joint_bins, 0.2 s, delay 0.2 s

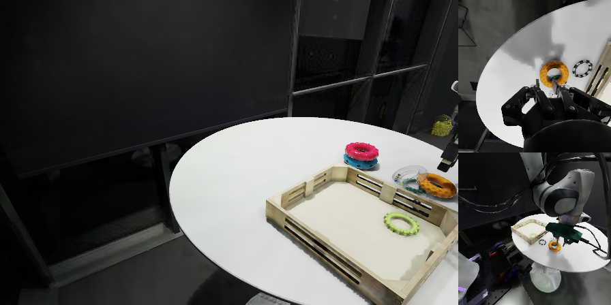R joints -34 19 9 -137 1 160 -31, 492 -202 68, 12 3 -99, -11 99 2, 36. Camera 280 560 436, 77 -42 -47, -50 -86 -5

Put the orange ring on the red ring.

128 128 128 128 128 128 128 108
